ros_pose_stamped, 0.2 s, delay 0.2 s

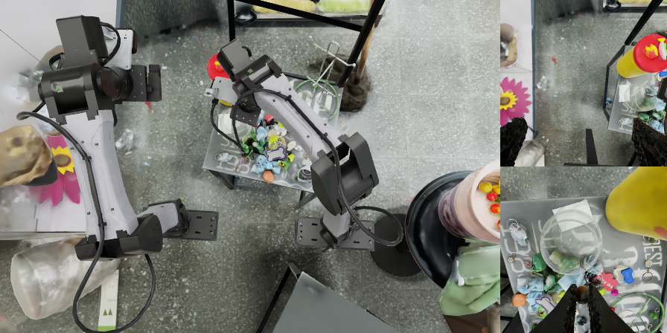R 291 42 133, 9 16 -98, 97 -25 5, 13. L 273 261 318, 46 2 -89, 3 -100 -1, 94. Camera -30 -17 982, 20 4 -98, 6 -100 -3
right_pose: {position: {x: 0.2908, y: 0.0423, z: 0.1332}, orientation: {x: -0.786, y: -0.611, z: -0.084, w: 0.036}}
right_gripper: {position: 0.0133}
left_pose: {position: {x: 0.2733, y: 0.2606, z: 0.3182}, orientation: {x: -0.971, y: -0.015, z: -0.239, w: 0.007}}
left_gripper: {position: 0.0940}

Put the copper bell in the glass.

right_pose: {position: {x: 0.2917, y: 0.0673, z: 0.1390}, orientation: {x: -0.732, y: -0.681, z: -0.026, w: 0.000}}
right_gripper: {position: 0.0087}
left_pose: {position: {x: 0.2733, y: 0.2605, z: 0.3183}, orientation: {x: -0.971, y: -0.015, z: -0.239, w: 0.007}}
